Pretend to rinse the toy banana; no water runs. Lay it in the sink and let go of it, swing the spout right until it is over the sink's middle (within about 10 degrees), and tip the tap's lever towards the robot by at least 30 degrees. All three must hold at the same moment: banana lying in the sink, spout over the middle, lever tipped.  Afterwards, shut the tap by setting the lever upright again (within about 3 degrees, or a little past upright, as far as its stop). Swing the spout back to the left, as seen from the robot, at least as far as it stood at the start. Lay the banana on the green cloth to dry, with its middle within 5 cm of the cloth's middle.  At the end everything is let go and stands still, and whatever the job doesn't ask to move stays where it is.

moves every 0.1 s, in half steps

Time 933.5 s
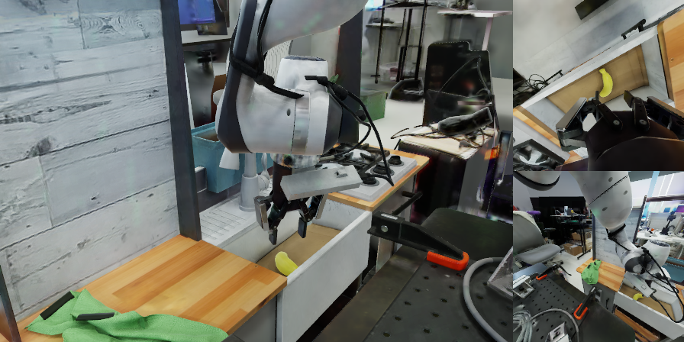C523 R515615432496599509408500460057e534473342

R500524502
R498546502
R498552504500498500500
R501564508
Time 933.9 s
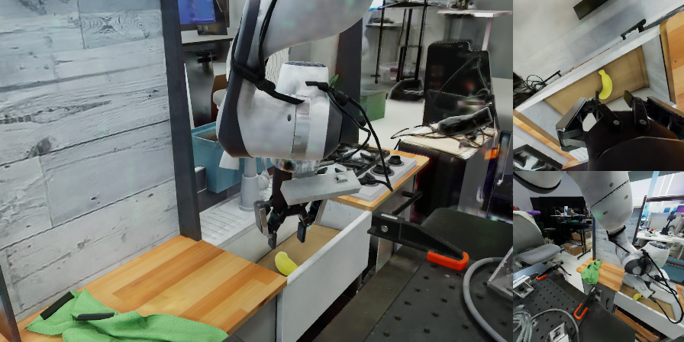C523 R515618431495600509409499460057e534475343

R499564510
R497562512
R497554510
R495548511
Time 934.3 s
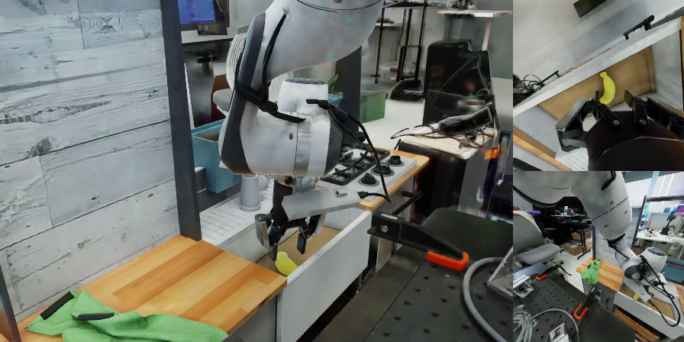C523 R515624432495600509409499458057e536481343

R495536509
R495532509
R497530506
R497532506
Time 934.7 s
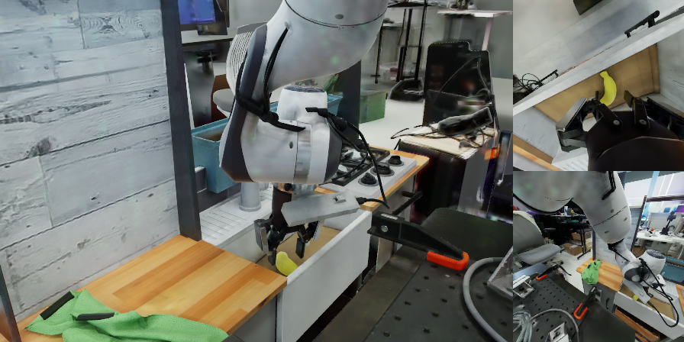C523 R515627433495599509409499458057e537485343

R498534504
R498532502
R498528502
R498522502e510524503
